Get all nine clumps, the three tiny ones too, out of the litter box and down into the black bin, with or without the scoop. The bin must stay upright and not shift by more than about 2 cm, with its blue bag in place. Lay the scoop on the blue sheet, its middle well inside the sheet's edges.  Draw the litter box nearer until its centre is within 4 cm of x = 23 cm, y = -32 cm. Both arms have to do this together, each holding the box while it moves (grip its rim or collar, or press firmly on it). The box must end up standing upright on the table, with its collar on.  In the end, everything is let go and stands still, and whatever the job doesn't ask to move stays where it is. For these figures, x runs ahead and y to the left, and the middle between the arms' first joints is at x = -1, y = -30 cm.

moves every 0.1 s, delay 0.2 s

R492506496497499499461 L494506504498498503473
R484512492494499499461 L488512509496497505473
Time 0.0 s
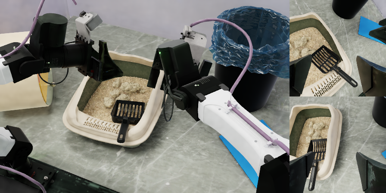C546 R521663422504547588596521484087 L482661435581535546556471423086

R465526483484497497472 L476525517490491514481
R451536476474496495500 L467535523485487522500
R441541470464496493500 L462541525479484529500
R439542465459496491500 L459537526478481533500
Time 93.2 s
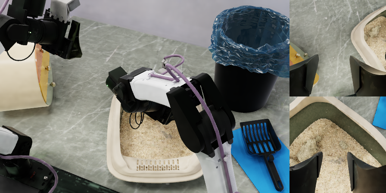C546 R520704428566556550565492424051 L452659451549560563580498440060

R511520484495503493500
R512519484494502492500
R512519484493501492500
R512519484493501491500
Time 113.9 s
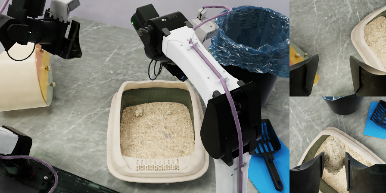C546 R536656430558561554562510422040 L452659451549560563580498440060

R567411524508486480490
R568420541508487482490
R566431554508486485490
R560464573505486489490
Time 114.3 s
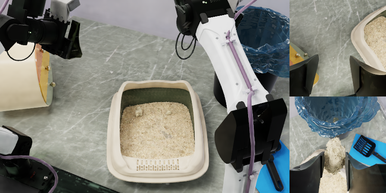C546 R558632434563548562570502428040 L452659451549560563580498440060

R554495587502486491490
R541530588499487496490
R532546584500489499490
R522555568502491503490
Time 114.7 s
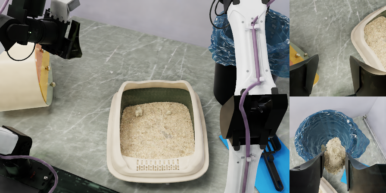C546 R579629454563543564573494432040 L452659451549560563580498440060

R518557557504493505490
R514556545503495507490
R513552541503496508490
R509540535504497508490
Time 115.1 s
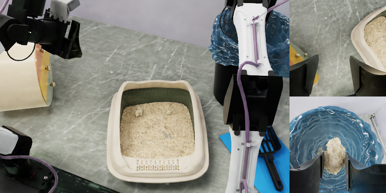C546 R586652468558553562576491436040 L452659451549560563580498440060

R506531528504498507490
R503514521505498506490
R501502517507499504490
R500493515509499503490
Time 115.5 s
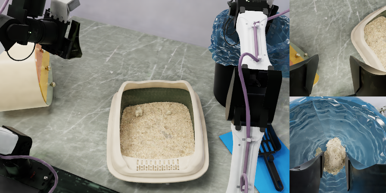C546 R589666473554559559578490438040 L452659451549560563580498440060

R500488514510500502490
R501487514510500502490
R501487513510500502490
R501488512509500502490
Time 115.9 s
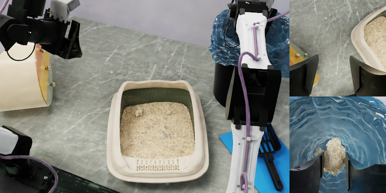C546 R589668473553560560578491438040 L452659451549560563580498440060

R501490509507500501490
R501492506505500501490
R500495503
R500497501
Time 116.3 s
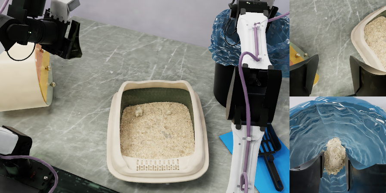C546 R589666476552557563578497438040 L452659451549560563580498440060

R500498500
R500499499
hold
R500499498
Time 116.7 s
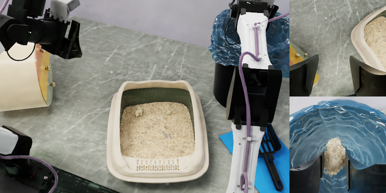C546 R589665477552556564578498438040 L452659451549560563580498440060

R500499498
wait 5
R500499499499500499514
R500499499499500500514
R500499499499500500514
hold
hold
R500504500
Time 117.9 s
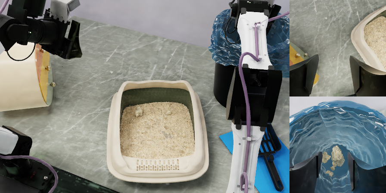C546 R589664477552556565578499438052 L452659451549560563580498440060

R500504500
R498493498501500499500
R496483495502500498500
R490459486504500496500
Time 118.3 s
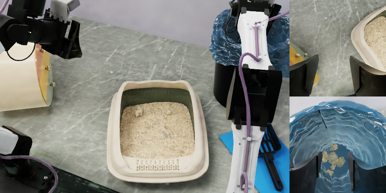C546 R589664476552556564578498438052 L452659451549560563580498440060

R483435477506500494500
R471416460508500493500
R459406445509500493500
R444417430507497494500
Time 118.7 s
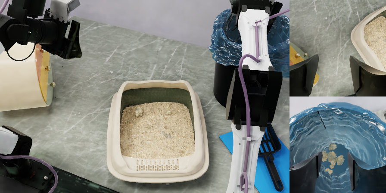C546 R588656474554554565578498437052 L452659451549560563580498440060

R436435423505494496500
R429475426500492498500
R425505435497490500500
R424537452494488501500
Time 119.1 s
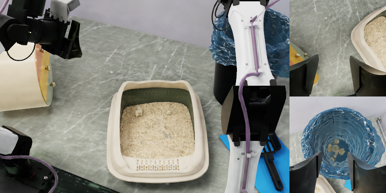C546 R569629452551544574582500443052 L452659451549560563580498440060

R424555465494487501500
R433568480496487502500
R438572490498486503500
R448574499501486504500
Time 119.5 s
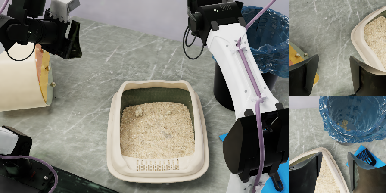C546 R544643436538552577591494459052 L452659451549560563580498440060

R452574504502485505500
R455576507503483506500
R457577509504482506500
R463579509504481506500
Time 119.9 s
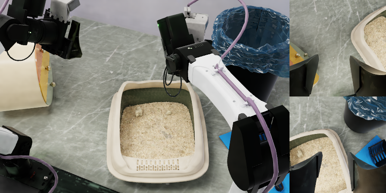C546 R532670433528558577595492471052 L452659451549560563580498440060

R468581509505481505500
R473577509505483504500
R477573507505484503500
R482553507506488503500
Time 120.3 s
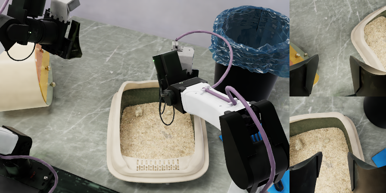C546 R525696433515560579599496485052 L452659451549560563580498440060

R485536506508490503500
R488516506507493502500
R490507503506494502500
R493503500504496501500
